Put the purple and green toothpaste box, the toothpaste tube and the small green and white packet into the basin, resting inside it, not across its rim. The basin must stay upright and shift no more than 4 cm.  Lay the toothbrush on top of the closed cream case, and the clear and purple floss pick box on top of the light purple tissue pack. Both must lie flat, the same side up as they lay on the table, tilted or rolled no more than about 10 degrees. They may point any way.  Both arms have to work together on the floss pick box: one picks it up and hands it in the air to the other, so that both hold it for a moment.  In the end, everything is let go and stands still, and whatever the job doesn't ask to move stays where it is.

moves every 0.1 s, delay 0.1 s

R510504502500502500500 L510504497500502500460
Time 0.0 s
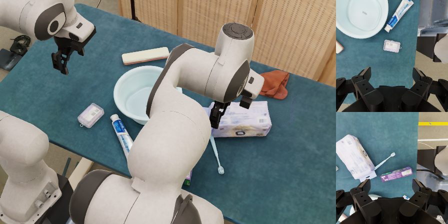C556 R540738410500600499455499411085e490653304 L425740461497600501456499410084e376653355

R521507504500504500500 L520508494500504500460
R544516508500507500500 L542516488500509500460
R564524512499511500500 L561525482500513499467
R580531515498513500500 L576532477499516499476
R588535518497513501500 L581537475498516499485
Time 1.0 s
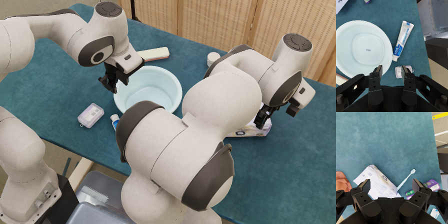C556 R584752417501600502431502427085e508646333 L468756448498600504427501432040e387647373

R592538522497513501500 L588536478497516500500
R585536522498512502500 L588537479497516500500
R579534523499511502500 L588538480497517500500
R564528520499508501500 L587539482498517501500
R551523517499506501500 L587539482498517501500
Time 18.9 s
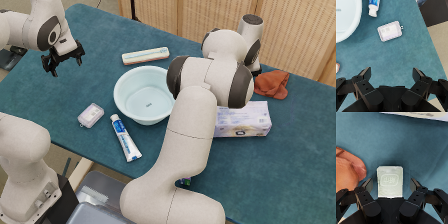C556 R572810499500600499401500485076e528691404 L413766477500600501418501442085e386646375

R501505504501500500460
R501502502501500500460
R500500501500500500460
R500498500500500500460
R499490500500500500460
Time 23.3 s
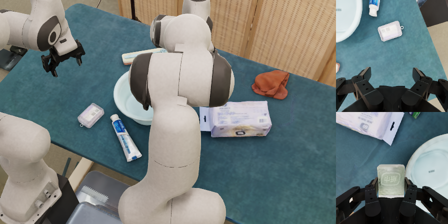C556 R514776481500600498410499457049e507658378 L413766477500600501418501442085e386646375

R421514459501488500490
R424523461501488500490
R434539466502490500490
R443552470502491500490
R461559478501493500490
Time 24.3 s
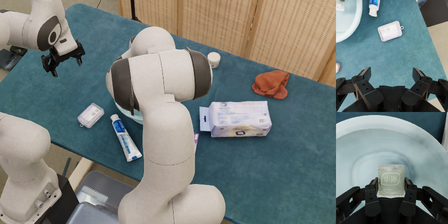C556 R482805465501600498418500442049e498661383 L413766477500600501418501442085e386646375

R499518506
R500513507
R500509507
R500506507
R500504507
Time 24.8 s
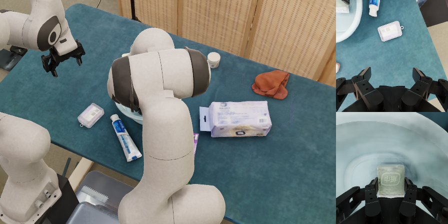C556 R482809465500600499418499442049e498664386 L413766477500600501418501442085e386646375

R499503507
R499503507
R500503505
R500503503
R500502502
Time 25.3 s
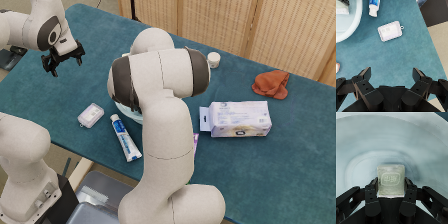C556 R481809467500600499418500442049e498664387 L413766477500600501418501442085e386646375

hold
hold
hold
hold
hold
R500499499500500500520
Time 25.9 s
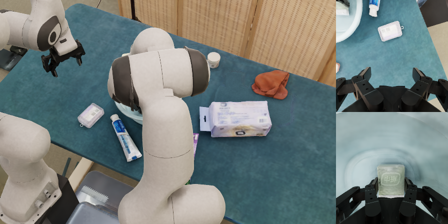C556 R481810467500600499418500442049e498665387 L413766477500600501418501442085e386646375

R500499499500500500520
R500499499500500500520
R500499499500500500512
R500488499
R500477499
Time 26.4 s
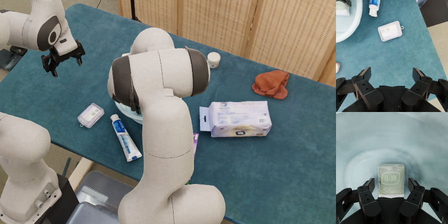C556 R481809467500600500418500442068e498663385 L413766477500600501418501442085e386646375

R507453495 L508504492501501502475
R514432490 L516509484503501503475
R531422480499498500517 L533518468508503506478
R546419471499497501517 L546525454512504508487
R562432459499495501513 L554528442515505510500
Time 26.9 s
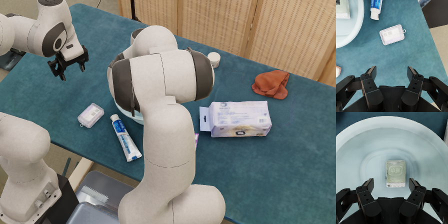C556 R487791468502600501418502442081e500657376 L422771471498600504418501443060e387646374

R571446451498495502500 L555529437517506512500
R575462445498494502500 L553528437518506512500
R576473444498494503500 L551527440519506511500
R575481444498493503500 L552528443519506511500
R574486445499493503500 L553529445519506510500
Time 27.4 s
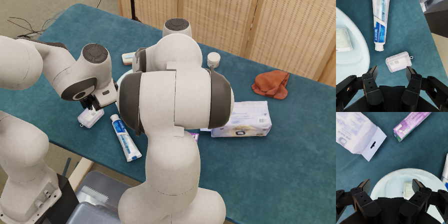C556 R517776456503600500421503439085e506649357 L445782447486596525414500449060e394648368

R572488447499492503500 L553529450517505509500
R572489448499492503500 L553529455514505508500
R572489449499492503500 L546523467510503506500
R572489450499492503500 L538517477506501505500
R572489451499492502500 L524509491503499504500
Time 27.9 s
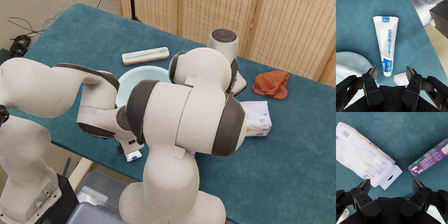C556 R547773440502600500425501434085e511646347 L462793427480588544410502456060e405649369

R572489452499492502500 L513503501501499503500e513497534
R572490453499491502500 L505499507501499503500
R572490455499491502500 L501497508501499503500
R573489457499491502500 L500496509502500503500
R574489459499491502500 L500496509503500503500
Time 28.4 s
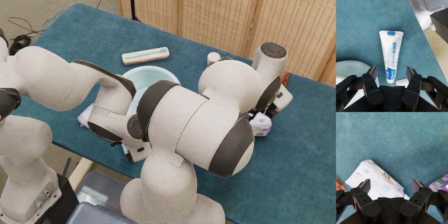C556 R577769424502600501429502430085e515646343 L465794426479588543411501455060e409648376

R570491464499492502500 L500496508503500502500
R565494468498492502500 L500498505
R550498477498493502500
R537500485498494503500
R519502494499496504500
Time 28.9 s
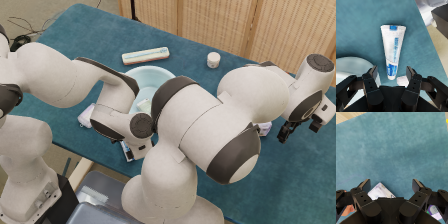C556 R601765412504600500433503425085e518647343 L465793428477586545411500454060e409648378

R507503499499497504500
R500503501499497504500
R497503501500497504500
R496502501500497504500
R496502501500498504500
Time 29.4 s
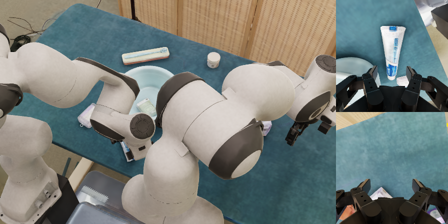C556 R604766411503600499435501424085e520647345 L466793427478586545411500455060e410648378

R497501501500498503500
R499501501
hold
hold
hold
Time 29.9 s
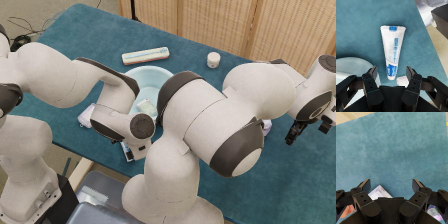C556 R603766411500600499436500423085e520648346 L465793428478586545411500455060e410648378

hold
hold
L497508505
L495516509
L492528514
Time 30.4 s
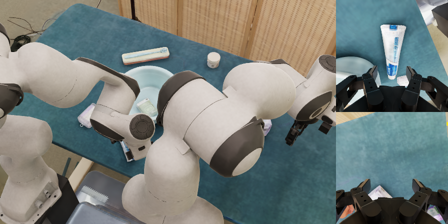C556 R603766411500600499436500423085e520648346 L464794430478585549410501456060e410648384

L492538513495498499500
L498540507492497498500e497524637
L500542502490496498500
L500538497491496500500
L502530494493498500500
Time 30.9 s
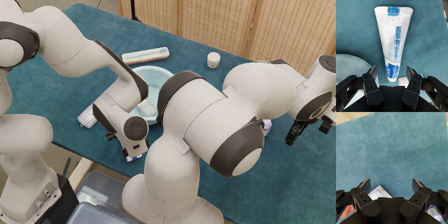C556 R603766411500600499436500423085e520648346 L460804437478585548411502455060e410652412

L503522494496499500500
L503516496
L503511497
L502509497
L502507497
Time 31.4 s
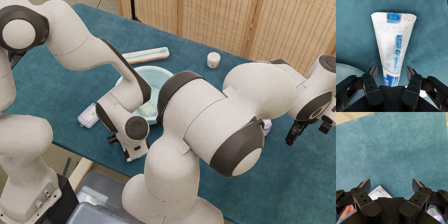C556 R603766411500600499436500423085e520648346 L461809436478586545411501454060e411657424

L501506497
L501505497
L500505497
L500504497499500501460
L500503498499500501460
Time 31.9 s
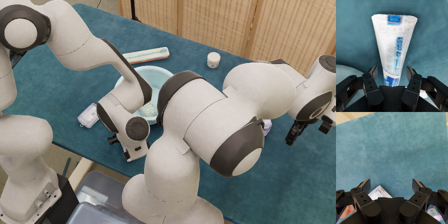C556 R603766411500600499436500423085e520648346 L461810436478586545411501454057e411657425

L500502499499500500460
L500501500500500500460
L498491500500500500461
L496481500500500500464
L492466500500500500465
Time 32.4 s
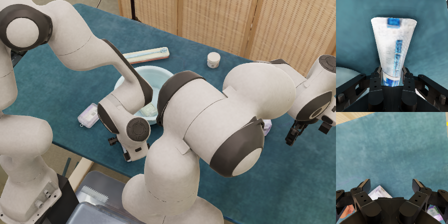C556 R603766411500600499436500423085e520648346 L462809435477587544412500453035e411655419

L487451500500501500465
L483450504502502501490
L478454512507503501490e498476321
L479462523513504500490e498487352
L486467530516504498490
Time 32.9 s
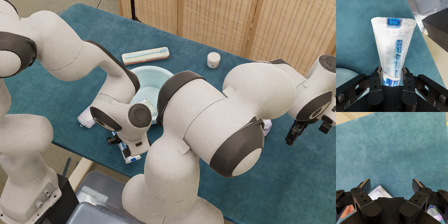C556 R603766411500600499436500423085e520648346 L459799430474590536412494452035e410649396

L494474525513504497490
L495485515507502498490
L494493508503501498490
L494497505
L495498504
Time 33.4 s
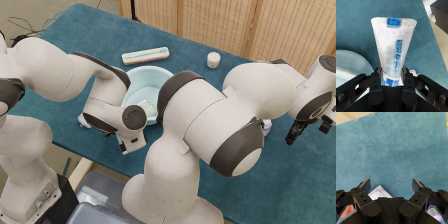C556 R603766411500600500436500423085e520648346 L458795434477587543411499454035e409648378

L497497504
L499497504
L500498502
hold
hold
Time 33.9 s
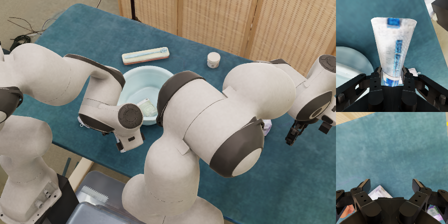C556 R603766411500600500436500423085e520648346 L457794436478587545411501454035e408648375

L501501498
L501502498
L501501498
L501501499
hold
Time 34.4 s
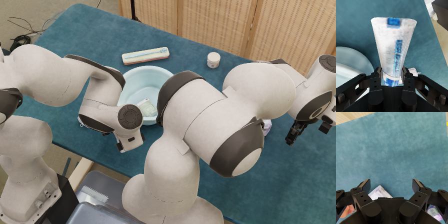C556 R603766411500600499436500423085e520648346 L457794435478586545411501455035e407648374

hold
L501490500
L501479501
L506456511498506499490
L509436523498513499490
L517435544494524497490
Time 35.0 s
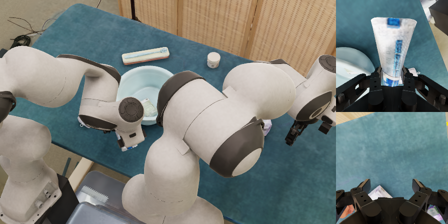C556 R603766411500600499436500423085e520648346 L460787436480589540410499457035e403648372

L524441559490532496490
L529466570485538497490
L535489575480542498490
L536524570479540501490
L538553564478537503490e550506623
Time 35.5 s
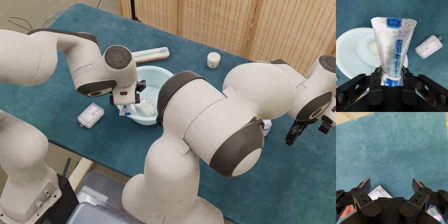C556 R603766411500600499436500423085e520648346 L469771463502595530400501506035e398647382

L534572546482528503490
L528581532486519503490
L520574517491511503490
L514561509495507503490
L509543507498505502490
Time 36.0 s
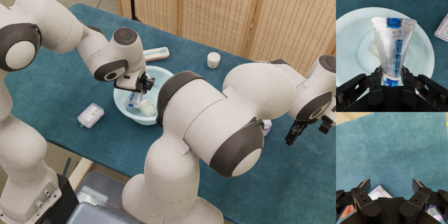C556 R603766411500600499436500423085e520648346 L476793472506599515403502525035e410650408

L505531507500503502490e516515531
L503522506
L501518506
L501514505
L501511504
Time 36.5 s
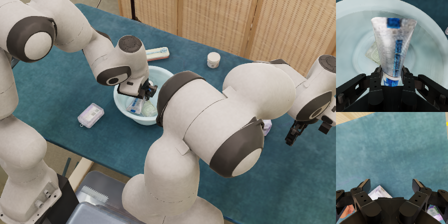C556 R603766411500600499436500423085e520648346 L477799472505599515404501528035e414654416

L500509504
L500508504
L500508504
L500507503
L499506503
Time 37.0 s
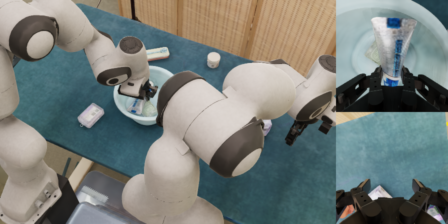C556 R603766411500600499436500423085e520648346 L477800473505599515404500527035e415655417

L499504502
L499502501
hold
hold
L499498500
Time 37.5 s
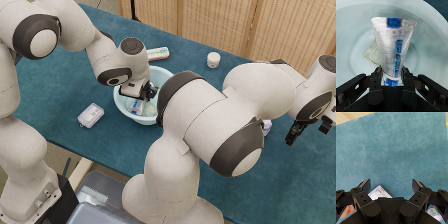C556 R603766411500600499436500423085e520648346 L477801473504599515404500527035e415655418

L499498500
L499498500
L499498500
L500498499
L500498499
L500498499
L500498499500500500518
L500498499500500500518
L500498499500500500518
L500498499500500500511
L499487498
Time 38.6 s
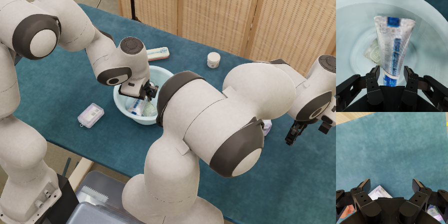C556 R603766411500600499436500423085e520648346 L477801474505599515404500527053e415655417

L499476497
L505454487
L509436477498499502500
L521444454496499503500
L531459435495499503500
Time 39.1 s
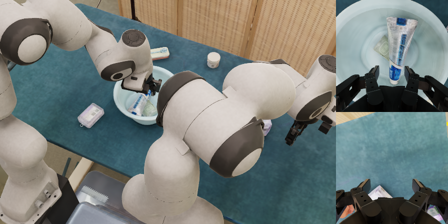C556 R603766411500600499436500423085e520648346 L484785469506599515403502526053e412651408

L539480421493499503507
L543496414492497503507
L545504415491496504505
L547505418491495504500
L551504421491495504500
